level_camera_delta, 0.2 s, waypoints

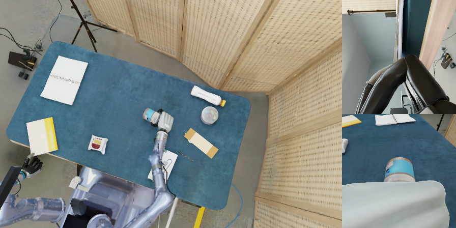R -92 1312 308, -74 55 39, 47 0 88, 68, tips -16 87 126, -28 140 141, -29 80 83, -46 75 78, -61 73 66. L -806 1370 110, -10 3 99, -4 100 -3, 7, tips 10 98 106, 33 107 138, 31 75 86, 43 76 68, 56 77 54. Camera 1385, 0 97 25, 100 0 0

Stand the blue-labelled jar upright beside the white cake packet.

R503488503501501500456t500500500 L503504499500500500493t500500501
